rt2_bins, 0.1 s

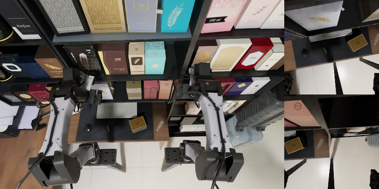R 266 -248 644, 42 -2 -91, -7 -100 -1, 94. L 264 233 637, 42 -9 -90, -19 -98 1, 94. Camera -111 -24 1339, 47 1 -88, -2 -100 -2

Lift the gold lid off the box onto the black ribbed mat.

0 129 129 121 128 129 126 13 129 126 121 128 128 125 0
